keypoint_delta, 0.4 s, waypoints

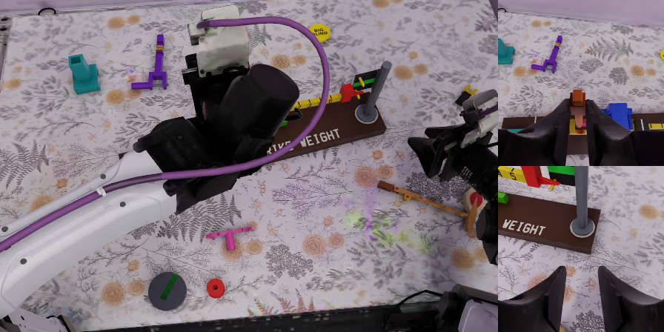R 288 686 373, -48 23 84, 87 0 50, 34. L -56 538 390, -24 25 94, 97 1 24, 14. Camera 813, -1 91 42, 100 1 0

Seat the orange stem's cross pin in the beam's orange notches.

R500500500496500498504500503 L501513501486501495513501502
